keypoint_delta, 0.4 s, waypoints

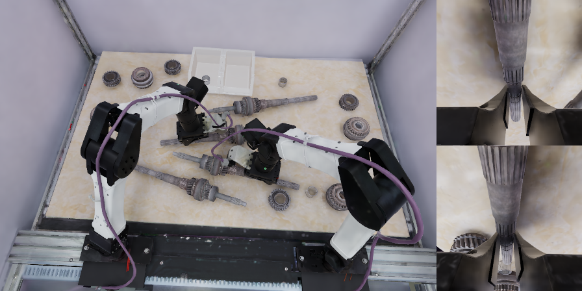R 163 819 305, -8 100 -1, 24 3 97, 20. L -102 817 448, 17 98 0, 7 -1 -100, 20. Camera 840, 0 89 46, 100 0 0

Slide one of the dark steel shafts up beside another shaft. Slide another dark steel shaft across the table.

R487492522490499532476496493 L500500500498500520501500480
